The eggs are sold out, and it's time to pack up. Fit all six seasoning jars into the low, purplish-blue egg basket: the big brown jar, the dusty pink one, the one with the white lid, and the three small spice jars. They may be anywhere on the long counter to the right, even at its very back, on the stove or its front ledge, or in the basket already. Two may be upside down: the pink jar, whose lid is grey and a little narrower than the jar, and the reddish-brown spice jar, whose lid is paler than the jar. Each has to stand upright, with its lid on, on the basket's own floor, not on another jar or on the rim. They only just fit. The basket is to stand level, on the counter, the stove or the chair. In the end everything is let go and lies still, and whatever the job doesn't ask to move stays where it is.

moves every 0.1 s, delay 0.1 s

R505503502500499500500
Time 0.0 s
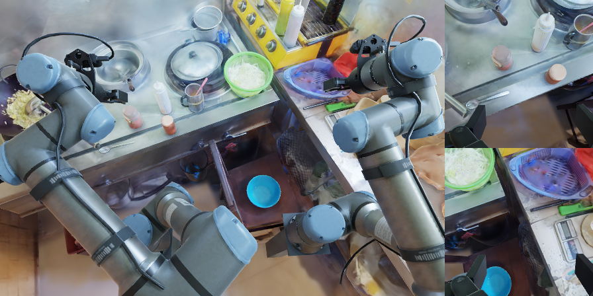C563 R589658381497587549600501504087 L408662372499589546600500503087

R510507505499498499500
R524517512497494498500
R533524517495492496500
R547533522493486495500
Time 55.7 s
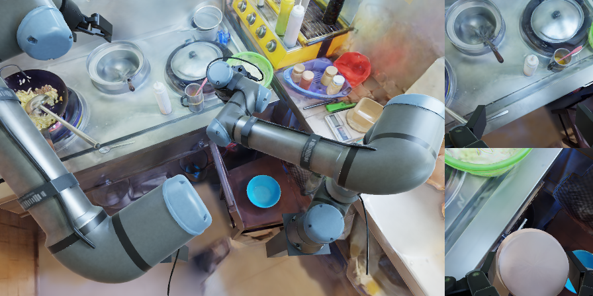C563 R515710405521592532584500446070 L412617390502589546600500496087

R572487525500514500490
R570487530500514500490
R568486533501513501490
R567487536501513500490
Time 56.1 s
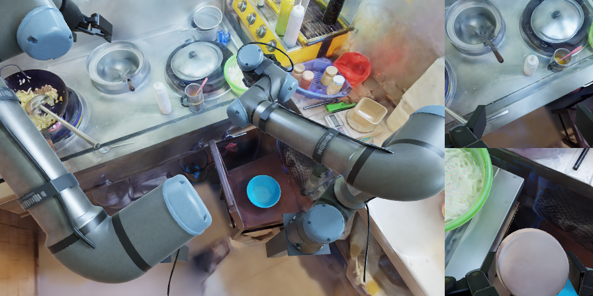C563 R540706415527592528574499432070 L412617390502589546600500496087

R567488536500513500490
R567487538500513500490
R567488537500512500490
R567488537501511500490
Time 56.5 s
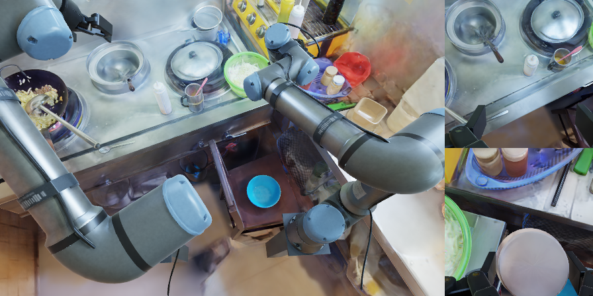C563 R564702428531592523561499421070 L412617390502589546600500496087

R566488537501511500490
R567489537501510500490
R567490537500510500490
R567493536500509500490
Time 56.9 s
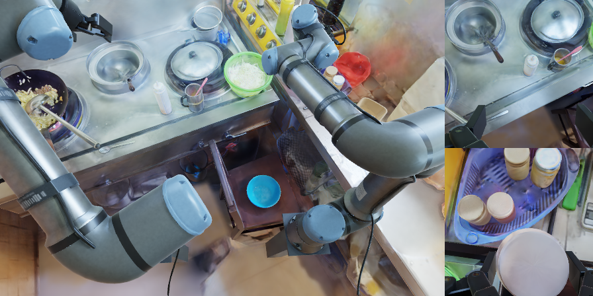C563 R591697443534592519549500413070 L412617390502589546600500496087

R567495537500509500490
R558504532500507500490
R550511528500505500490
R528517516501503500490
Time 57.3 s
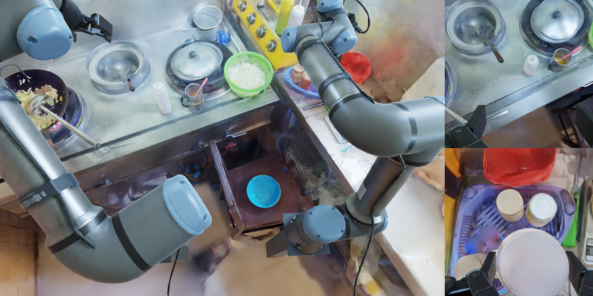C563 R613699455535592515541499409070 L412617390502589546600500496087

R515517509
R502511502
R502505501
hold
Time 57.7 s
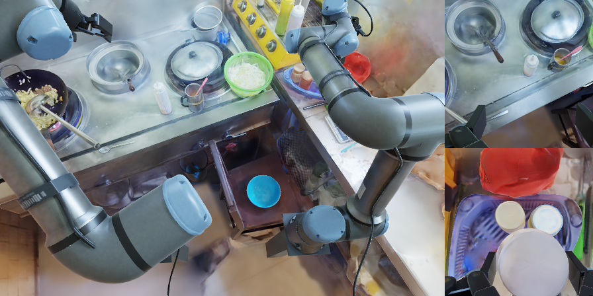C563 R616703457535592515539500408070 L412617390502589546600500496087

hold
R501503500
R501508500
R501512500
R501514500
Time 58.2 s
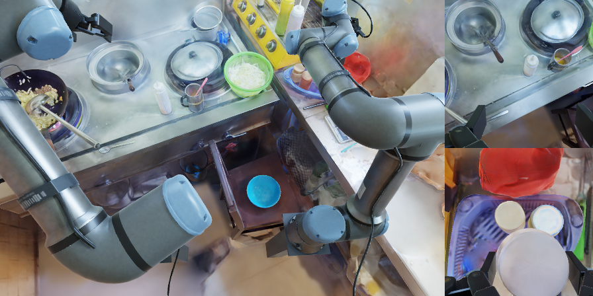C563 R616705457536592515539500408070 L412617390502589546600500496087

R501515500
R501516500
R500522500
R500527500
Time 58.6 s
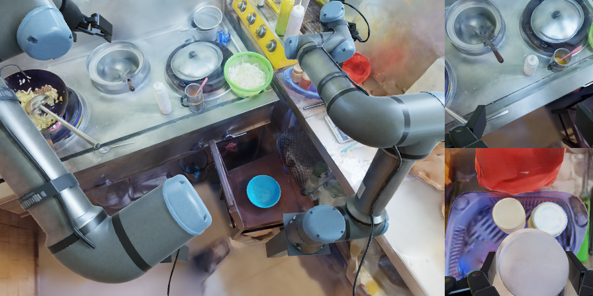C563 R617711457536592515539500408070 L412617390502589546600500496087

R500533500
R500534500
R500533500
R500530500
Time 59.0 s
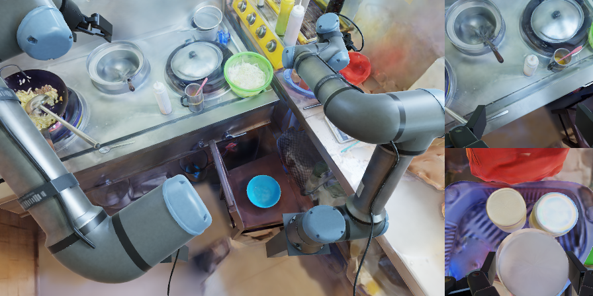C563 R617721457536592515539500408070 L412617390502589546600500496087

R500522500
R500516500
R500509500
R500507500
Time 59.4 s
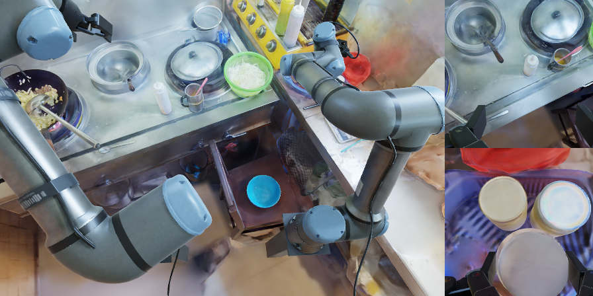C563 R617729457536592515539500408070 L412617390502589546600500496087

R500504500
R500502500
hold
hold
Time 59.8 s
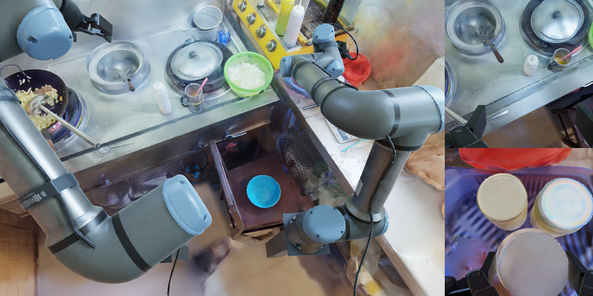C563 R617730457536592515539500408070 L412617390502589546600500496087

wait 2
R500500500500501500514
R500500500500501500505
R500500500499500500505
hold
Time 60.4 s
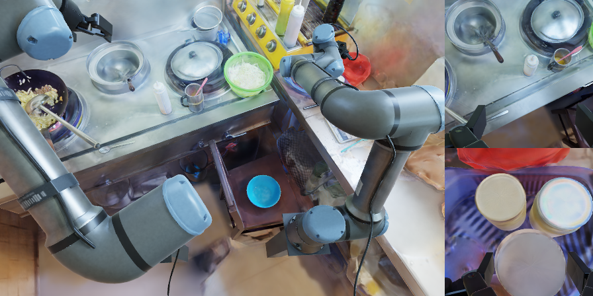C563 R617730457536592515539500408075 L412617390502589546600500496087

hold
hold
hold
R500493500500500500506
R500487500500500500506
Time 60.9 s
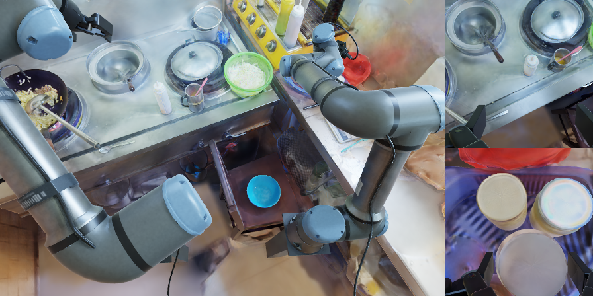C563 R617730457536592515539499408075 L412617390502589546600500496087

R500468499501501500506
R500454498
R503451485501506501500
R506459473501510501500
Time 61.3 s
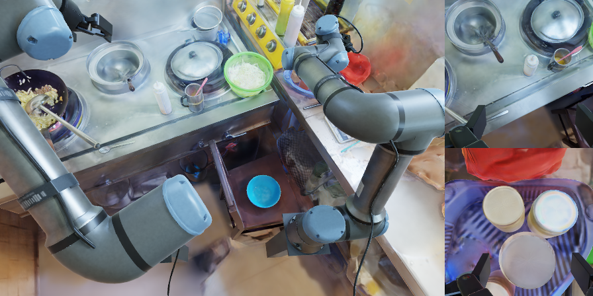C563 R617719456536592515538500407081 L412617390502589546600500496087

R511475451503517503500
R514487438504521503500
R516497426504526504500
R516497426504528505500
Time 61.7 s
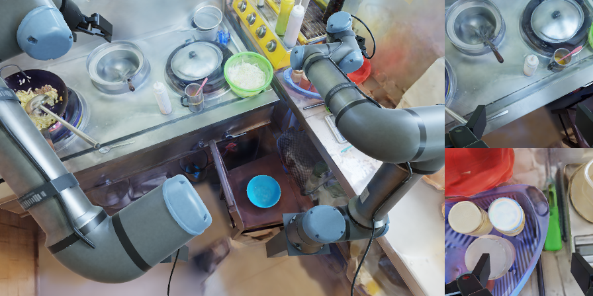C563 R621711439535593510517504402081 L412617390502589546600500496087

R517498426505531505500
R518497427505532506500
R522497430505533505500
R527496433505534506500
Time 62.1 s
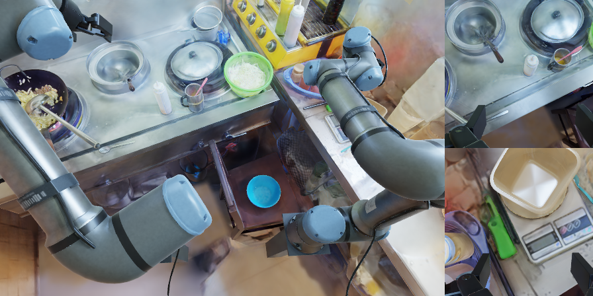C563 R628710413531595502478510403081 L412617390502589546600500496087

R534496439505534505500
R538495442505534506500
R544495449505534506500
R548494453505534506500
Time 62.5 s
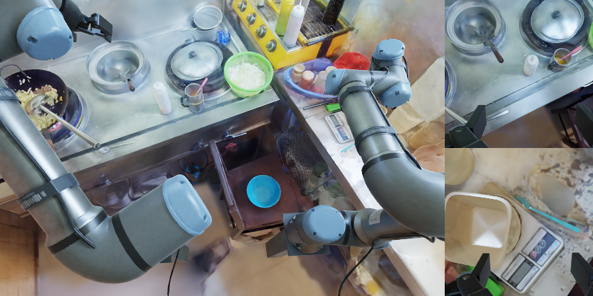C563 R640709391524597496439512422081 L412617390502589546600500496087

R556494461505534506500
R560491466506534505500
R566491473506535505500
R569491477505535506500
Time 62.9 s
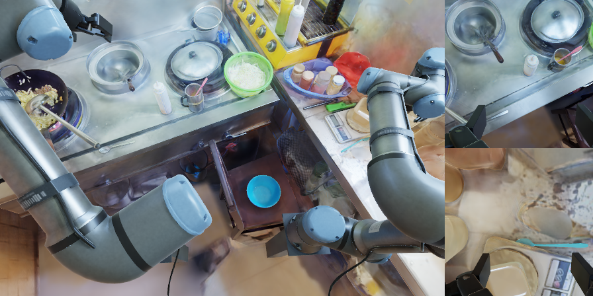C563 R661706377515599495411511456081 L412617390502589546600500496087

R573492482505533506500
R573493484505531506500
R573497485504528505500
R573499485504527505500
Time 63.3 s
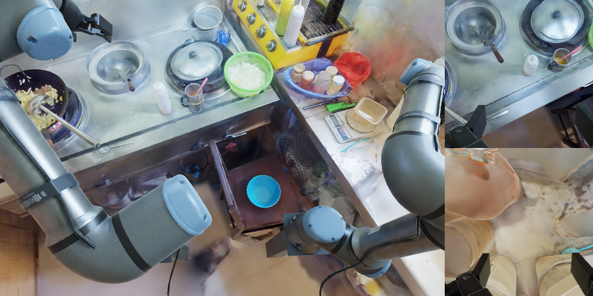C563 R687704371505600497400505496081 L412617390502589546600500496087

R563508487503521503500
R552514489502517502500
R529518494501510501500
R515517497501507501500
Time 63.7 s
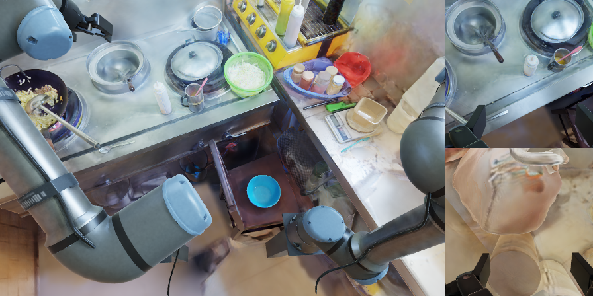C563 R711708367500600499403501524081 L412617390502589546600500496087

R502511499
R501506499
hold
hold
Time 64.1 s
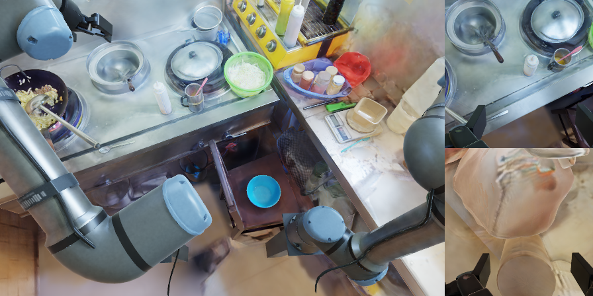C563 R711710367500600500403500526081 L412617390502589546600500496087

hold
R501505503500499500506
R502510506500499500506
R505519512500499500506
R506525515
R505524515
